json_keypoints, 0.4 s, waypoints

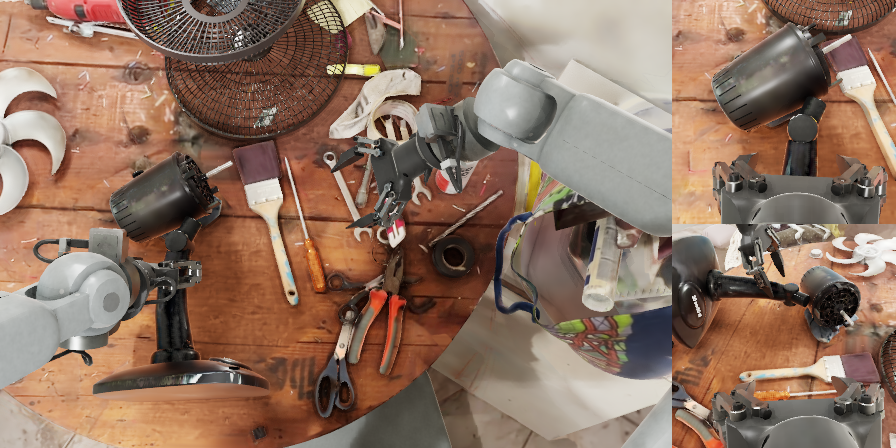R 480 -140 180, 3 69 -72, 100 -3 0, 89. L 474 130 116, 34 -20 -92, -35 -93 8, 88. Camera 162 -40 1202, 27 -8 -96, -28 -96 0
{"right": {"points": [476.6, -223.0, 266.7, 425.1, -138.1, 180.1, 534.1, -141.7, 180.3]}, "left": {"points": [433.6, 154.6, 226.7, 455.1, 79.5, 120.7, 492.9, 180.6, 112.1]}}

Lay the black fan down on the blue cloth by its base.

{"right": {"points": [476.7, -222.9, 266.8, 425.1, -138.0, 180.0, 534.5, -141.8, 180.4]}, "left": {"points": [410.4, 194.1, 281.1, 431.1, 118.3, 175.2, 469.5, 220.3, 166.1]}}
